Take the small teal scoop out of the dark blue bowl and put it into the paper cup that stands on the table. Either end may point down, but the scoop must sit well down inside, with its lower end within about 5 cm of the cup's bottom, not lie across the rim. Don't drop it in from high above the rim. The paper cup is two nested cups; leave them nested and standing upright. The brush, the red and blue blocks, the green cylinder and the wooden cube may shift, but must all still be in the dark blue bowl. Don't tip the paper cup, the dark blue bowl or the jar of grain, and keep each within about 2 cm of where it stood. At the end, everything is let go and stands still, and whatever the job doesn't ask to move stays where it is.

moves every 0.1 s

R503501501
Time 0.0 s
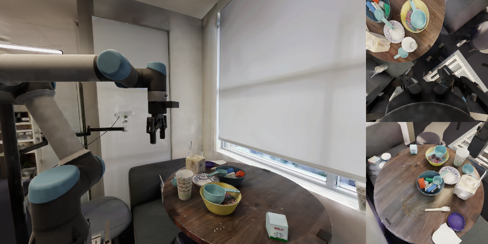C505 R472530396499600502474502403085

R510504503500498499500
R521508506501496497500
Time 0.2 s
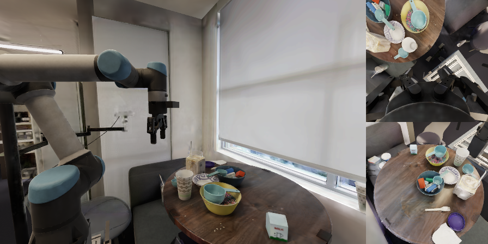C505 R473530396500600502475502403085

R534514511501492495500
R548520516502489493500
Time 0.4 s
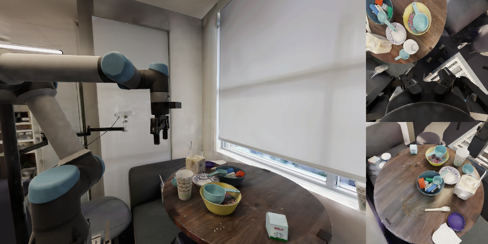C505 R476531397501600502476502403085

R560528522502486491500
R569535528503483490500
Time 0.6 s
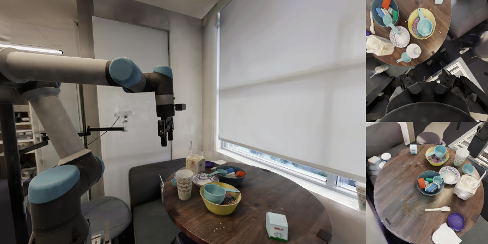C505 R484534399505600503483504402085

R576542533503481488500
R579549539503479487500
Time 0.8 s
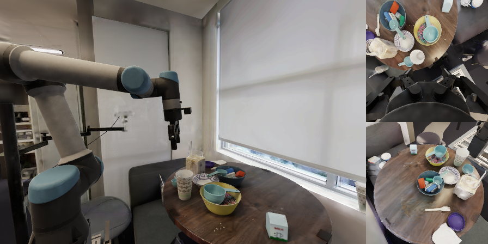C505 R493538403510599505491506401085

R580554543503478485500
R579560547503476484500
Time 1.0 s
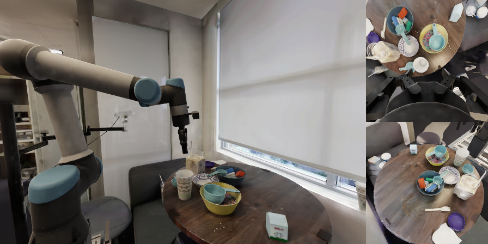C505 R504544408516598508500508400085

R575564550502476484500
R569567553502475483500
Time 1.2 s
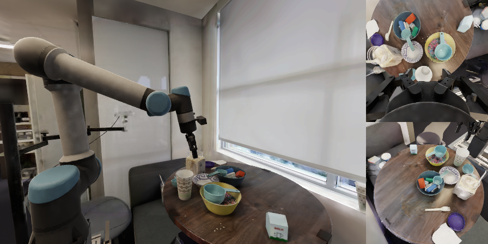C505 R513551414522597511511508401085

R561568554502475483500
R552568553501476484500
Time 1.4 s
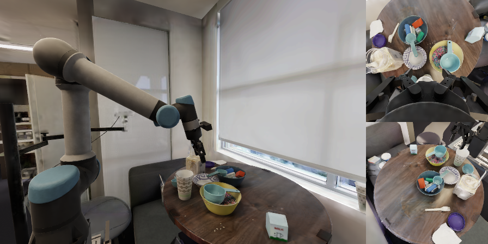C505 R522559420528595514522508403085

R543567552501477484500
R535564549501478485500
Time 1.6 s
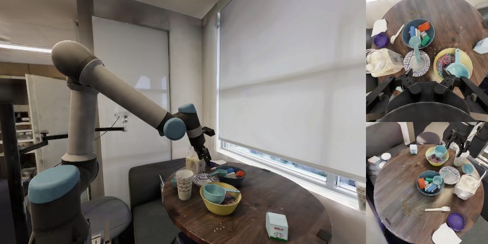C505 R527565425532593516529507405085

R527560545501480486500
R519554540500482487500
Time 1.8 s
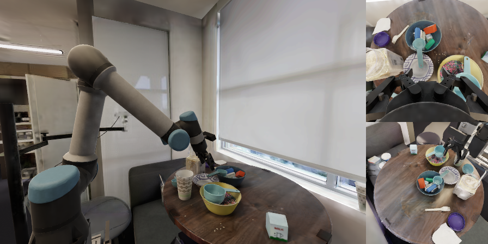C505 R532573432537590521540504408085

R513547534500485489500
R507539527500488491500
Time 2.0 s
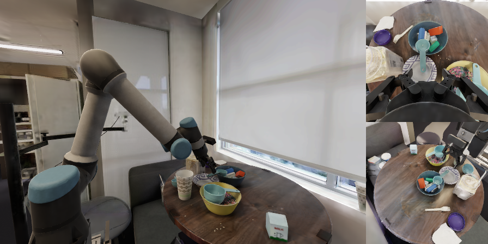C505 R534579436541588523546502411085

R503529519500491494500
R501520512500494497500
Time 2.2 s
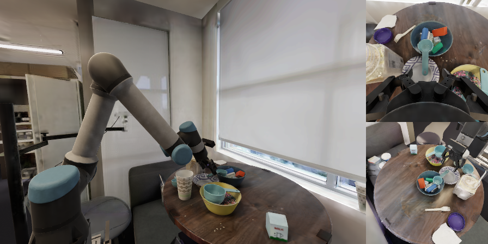C505 R535582438542587525549501413085

R499513507500496499500
R498508504
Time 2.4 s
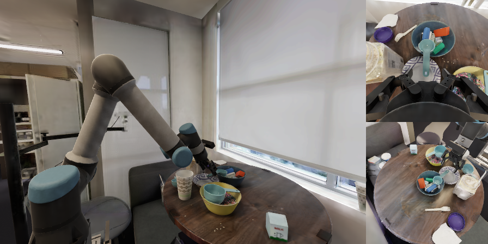C505 R535584439543587526551500414085

R497506502
R497504501
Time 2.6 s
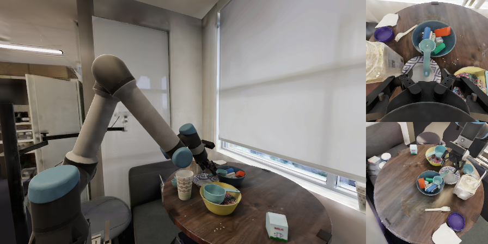C505 R535584440543587526552500414085

R498504501
R498503500
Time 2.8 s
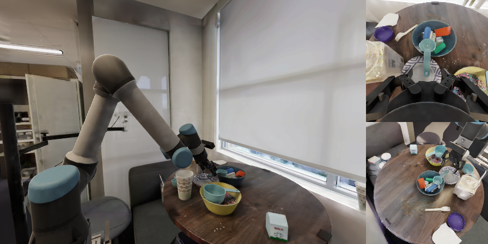C505 R535584440543587526552500415085

R498503500
R499502500
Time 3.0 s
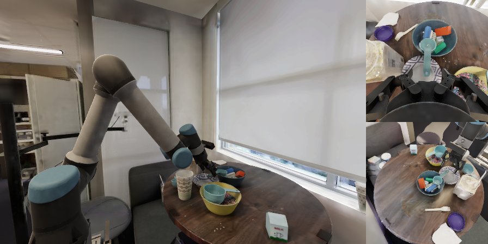C505 R535585440542587526552500415085

hold
hold
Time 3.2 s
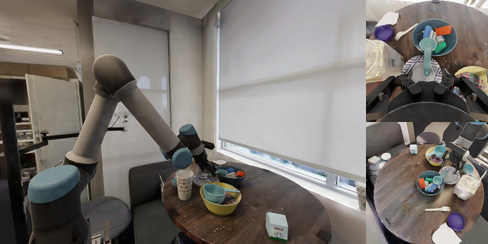C505 R535585440542587526552500415085

hold
hold
R501502500500501499461
